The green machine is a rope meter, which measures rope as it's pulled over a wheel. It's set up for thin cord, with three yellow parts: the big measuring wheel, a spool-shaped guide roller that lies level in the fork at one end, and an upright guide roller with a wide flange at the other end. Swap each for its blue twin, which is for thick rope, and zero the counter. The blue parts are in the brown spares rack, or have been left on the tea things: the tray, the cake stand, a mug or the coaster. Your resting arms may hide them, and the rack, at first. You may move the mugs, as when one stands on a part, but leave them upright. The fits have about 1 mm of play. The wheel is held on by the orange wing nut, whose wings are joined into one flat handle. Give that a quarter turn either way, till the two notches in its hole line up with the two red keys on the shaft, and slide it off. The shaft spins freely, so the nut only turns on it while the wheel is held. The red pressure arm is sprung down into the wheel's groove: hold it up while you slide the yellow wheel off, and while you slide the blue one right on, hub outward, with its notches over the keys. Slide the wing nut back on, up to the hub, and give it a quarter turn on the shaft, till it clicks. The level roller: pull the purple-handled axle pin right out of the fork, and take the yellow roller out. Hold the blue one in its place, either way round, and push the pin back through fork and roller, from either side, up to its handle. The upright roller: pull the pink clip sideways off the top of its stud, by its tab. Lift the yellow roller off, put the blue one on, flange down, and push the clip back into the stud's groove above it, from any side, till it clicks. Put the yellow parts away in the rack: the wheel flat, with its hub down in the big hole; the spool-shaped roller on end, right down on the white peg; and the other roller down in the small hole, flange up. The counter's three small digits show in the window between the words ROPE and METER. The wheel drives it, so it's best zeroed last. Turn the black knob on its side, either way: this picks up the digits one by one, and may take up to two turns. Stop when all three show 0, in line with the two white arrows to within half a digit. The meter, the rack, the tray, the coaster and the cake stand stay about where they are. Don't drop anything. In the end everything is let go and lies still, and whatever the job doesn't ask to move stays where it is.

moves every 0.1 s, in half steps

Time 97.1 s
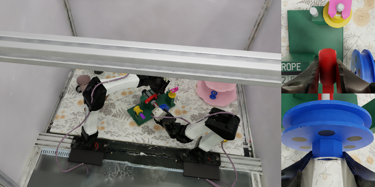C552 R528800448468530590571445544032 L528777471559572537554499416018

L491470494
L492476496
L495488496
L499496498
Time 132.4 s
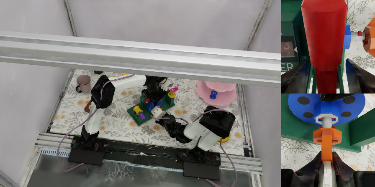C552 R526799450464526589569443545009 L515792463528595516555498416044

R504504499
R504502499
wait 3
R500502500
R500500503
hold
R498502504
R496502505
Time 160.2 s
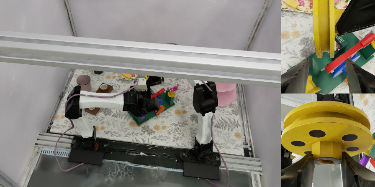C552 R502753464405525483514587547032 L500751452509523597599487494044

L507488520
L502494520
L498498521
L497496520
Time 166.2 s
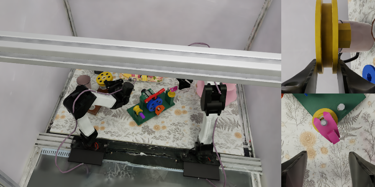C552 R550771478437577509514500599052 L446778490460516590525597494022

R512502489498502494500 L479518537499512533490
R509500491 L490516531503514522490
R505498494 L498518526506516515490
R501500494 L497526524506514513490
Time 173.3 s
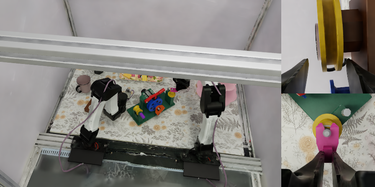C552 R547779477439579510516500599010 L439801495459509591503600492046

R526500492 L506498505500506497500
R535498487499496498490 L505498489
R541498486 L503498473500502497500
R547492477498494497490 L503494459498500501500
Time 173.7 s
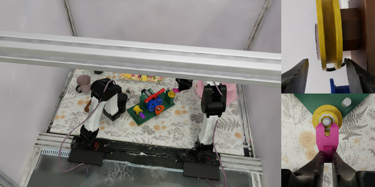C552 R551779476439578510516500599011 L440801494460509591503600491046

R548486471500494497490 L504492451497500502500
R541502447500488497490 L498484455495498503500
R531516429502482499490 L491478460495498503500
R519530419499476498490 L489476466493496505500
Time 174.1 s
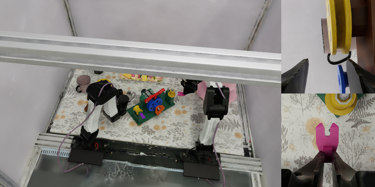C552 R557781469439579507513501599011 L442797489462510592502600490046

R513544425500474500490 L490468475497498502500
R513554435503476500490 L495462482500498500500
R512560440503478500490 L494458487502498496500
R511562453507478500490 L494476487
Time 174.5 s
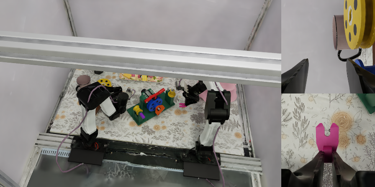C552 R559790456439579498503505600011 L442789487462508592505600493046

R510560466510480500490 L496492491
R512560472510482500490 L497508492
R511544485510486500490 L498514494
R509538499510490500490 L498510494
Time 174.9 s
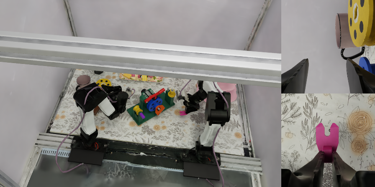C552 R560798450439579494497505600011 L441788487462509592504600492046

R506532508512492499490 L499508496
R506532508509494499490 L499508496
R506528508506494498490 L498508497
R505526507 L498506497
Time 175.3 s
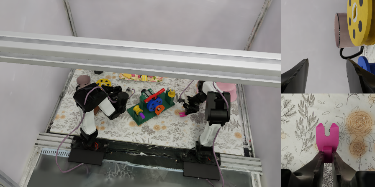C552 R560803451439579497494500600011 L442788487461509592505600492046

R505526504 L499506498
R504528499 L499504498
R505530497496498501490 L499504498
R505530497
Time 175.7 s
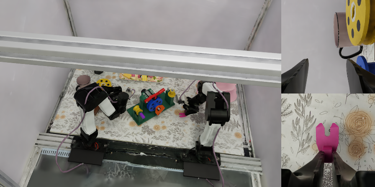C552 R560805451439579497494498600011 L441789486461509592505600492046

R504528495494498499490
R503520498
R503514498
R503512498
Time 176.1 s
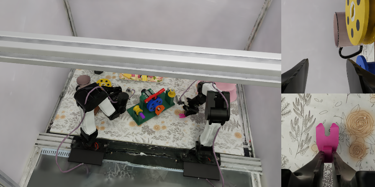C552 R560807451439579498494498600011 L441789486461509592504600492046

R502512496
R503512493494498499490
R504510495
R502506496
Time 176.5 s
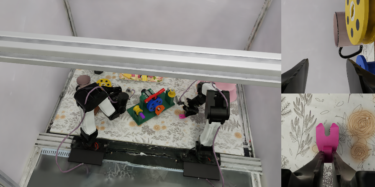C552 R560808451439579496493500600011 L441789486461509592504600492046

hold
hold
hold
R502506503 L498470497
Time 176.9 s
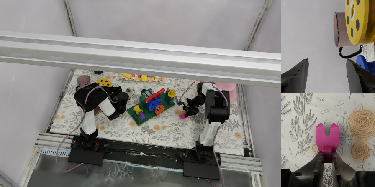C552 R560808451439579496493500600011 L441789486461509592504600491046

R500514507 L495440493
R500518507503500500490 L494422492
R499520506 L510406493507508495500
R497518502 L527408496506514498500
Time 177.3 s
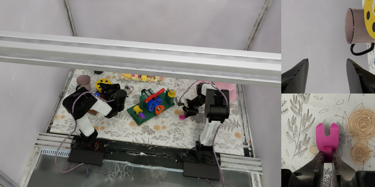C552 R560811451439579496492500600011 L440779484462508592507600494046

R497516502 L538412498504520499500
R497516502 L548406498506524498500
R496514501 L553402499509528496500
R497512500 L559402500511530495500
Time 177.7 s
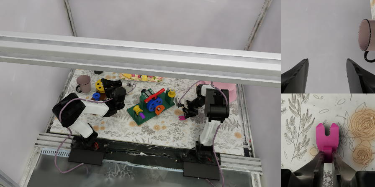C552 R560813451439579496492499600011 L446767482472504596510599498046

R496510498498500501490 L561404496511534495506
R496510498 L561402493513534494506
R496510498 L559402490514534492505
R498508497 L562400488516536491500
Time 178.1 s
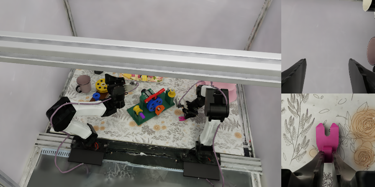C552 R560815451439579496492500600011 L453755480485500599514599503051

R497504500 L565400484518538490500
R496502498 L557410484516536491500
R497502495498500501522 L558406479519538489505
R497502495498500501522 L560404475521540488505
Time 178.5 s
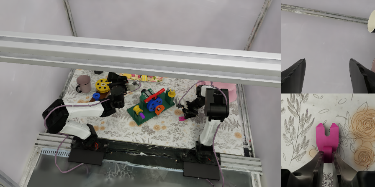C552 R560815451439579496492500600021 L461746477500494600518598506054

R498502497498500501520 L553412478519536489500
L555406471523540484500
L555402464525542480500
L546414468522536482500
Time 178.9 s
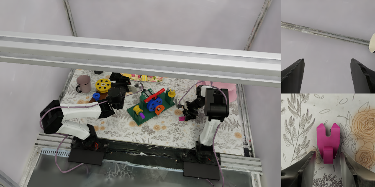C552 R560815450439579495492500600031 L468739473516488598523597508056

L547412462524540478505
L546412458526542477505
R496470491494502502500 L553412443529548475505
R495442479487502502500 L555414432532552475500
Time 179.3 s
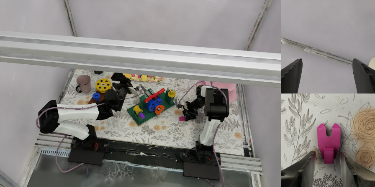C552 R560815450439579494492502600031 L475732467532478592533594511061

R494418495493504500500 L548428432530550477500
R492398520504504499500 L542444434529546479500
R491404529509506499500 L531456444526538484500
R485406528504508499500 L530462442526536484500
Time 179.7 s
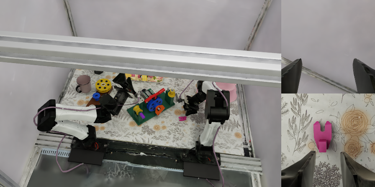C552 R560803453440580497493499600031 L481727458547467582542590511062

R481408521498510501500 L525464438525536483500
R479410519496512501500 L522466438523536481500
R477406523496514501506 L520470435525536480500
R474404526496516501506 L515474431527536479500
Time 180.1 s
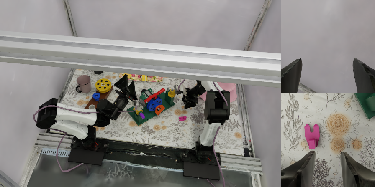C552 R557792458440580500497498600034 L485728450558460571548587510062

R474408526496516501505 L513478432525534480500
R470414531496518501505 L509474450520526483500
R470422533491520501505 L501466470516516484500
R470432533490520500500 L496466483514510488500
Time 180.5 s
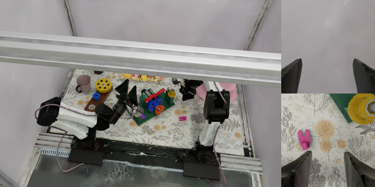C552 R553779465440580504503497600041 L487728445562453563554584509062

R468448542490522500500 L496472488510508490500
R470462541492522499500 L499478488511506495500
R474472540493522497500 L499480491509506496500
R480478538495520496500 L499484491508504497500
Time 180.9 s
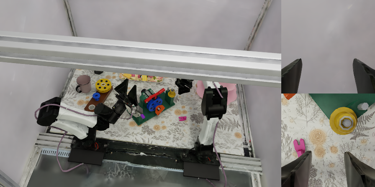C552 R548774471440580506510500600041 L487726443563450560556582510062

R485478535498518497500 L498488494506502498500
R491480526500514497500 L496492498
R493492522502512499500 L498496501
R495498518503508498500
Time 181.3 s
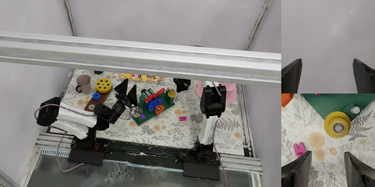C552 R547773473440580507515503599041 L487724443563448558557582512062

R495504521505508497500
R493508522505506497500
R493514522503506498500
R494518519503506498500
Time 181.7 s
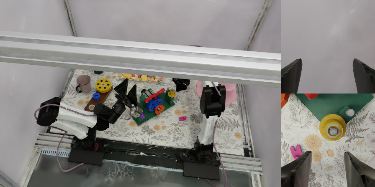C552 R546774475440580509516501599041 L487724443563448558557581512062

R496516515502506499500
R498510511503506498500
R498502511
R500502510
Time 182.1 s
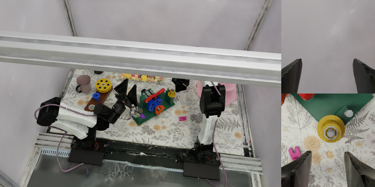C552 R546776476441580509518502598041 L487724443563448558557582512062

R499500508
R499500508
R499498506
R501498504
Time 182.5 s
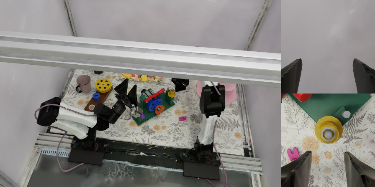C552 R545776477441580511519501598041 L487725443563448558557582512062

R501496502
hold
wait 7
R492510506503498500500
R486522512507498500500
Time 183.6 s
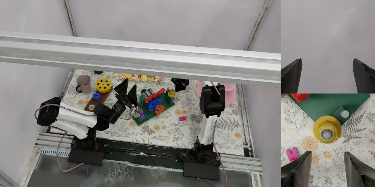C552 R545777477442581511519500598041 L487725443563448558556582512062

R486524515508498501500
R485524513507500500500
R486516515506500501500
R486514512
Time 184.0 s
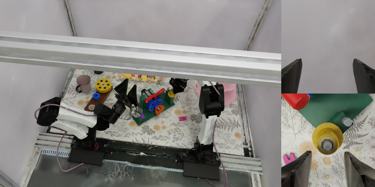C552 R543781477442580511518499598041 L487725443563448558556582512062

R489512508
R490516507
R491516504
R491514504500502500500
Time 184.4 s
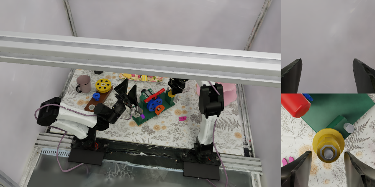C552 R541784477441580511517499598041 L487725443563448558556582512062

R491512504
R495506506
R497506507
R499504506
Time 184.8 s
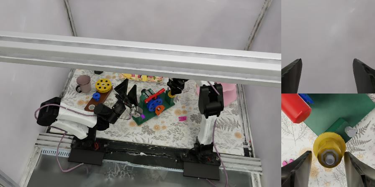C552 R540785477441580511518499598041 L487725443563448558556582512062

R501504504
R501504504
R501502504
hold
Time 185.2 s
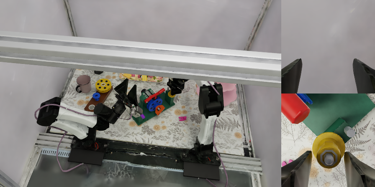C552 R540785477441580511518499598041 L487725443563448558556582512062

hold
R501502502500500500460
R501502502500498500460
R500502500500498500472
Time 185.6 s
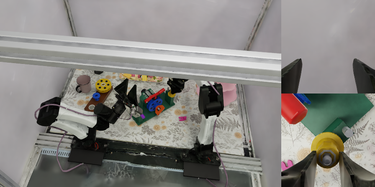C552 R540785478442580512518498598028 L487725443563448558556582512062

R499502498497498500473
R499502498497498500473
hold
hold
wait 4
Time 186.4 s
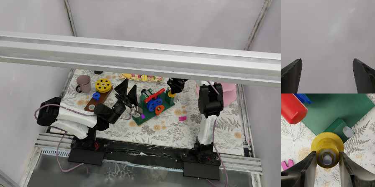C552 R540785478442580511518499598028 L487725443563448558556582512062

hold
hold
hold
R501492494
R500482490497500500490
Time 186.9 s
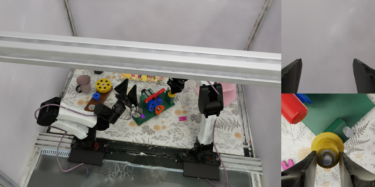C552 R540785478442581511517499598028 L487725443563448558556582512062

R502470489
R502460486494502499490
R503448483493502500490
R505438482493502500490
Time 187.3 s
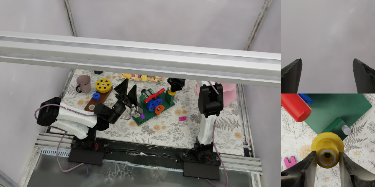C552 R540780478442581511517499599028 L487725443563448558556582512062

R503432490496502501490
R499428498501502502490
R477422502496508512490
R454414498492516523490
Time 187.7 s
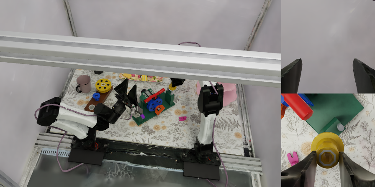C552 R539768479441580512518498598028 L487725443563448558556582512062

R431408492483520534490
R414404485478524545490
R409402481473524548490
R406400478468522552490
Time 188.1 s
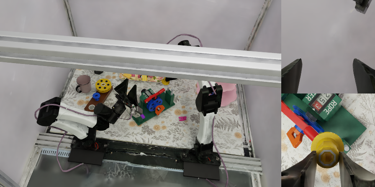C552 R529755478430571513526508596028 L487725443563448558556582512062

R407396475466520553490
R407394472464516553490
R411394464461512552490
R413390463461508552490
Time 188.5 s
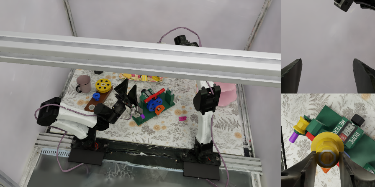C552 R516742475418557508529529591028 L487725443563448558556582512062

R418392457460504550490
R423390454458500549490
R430390449457494547490
R435392446459490546490
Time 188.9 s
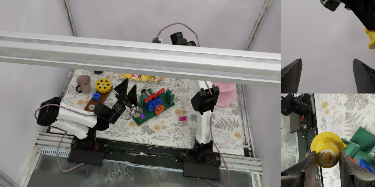C552 R506730468409541499523551583028 L487725443563448558556582512062

R444396441457486543490
R451400437457484540490
R457414439465484534490
R465428446476486529490
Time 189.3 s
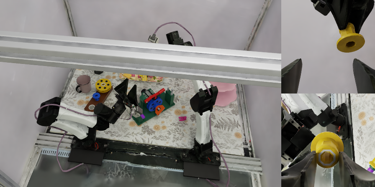C552 R498722461404527487510571570028 L487725443563448558556582512062

R475440451486488522490
R485440457495492521490
R491446462503494518490
R493460466505494514490
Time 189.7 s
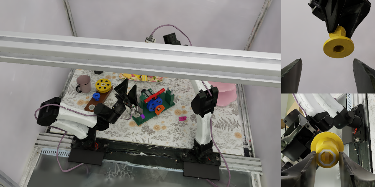C552 R494720457404521483505577564028 L487725443563448558556582512062

R494466470506496513490
R495474472507496510490
R496478473507496510490
R498472477510498510490
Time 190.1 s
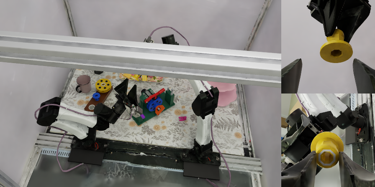C552 R492721455404520481504578563028 L487725443563448558556582512062

R502470479511498509490
R506468484511500509490
R507468485511500509490
R508468487510500508490
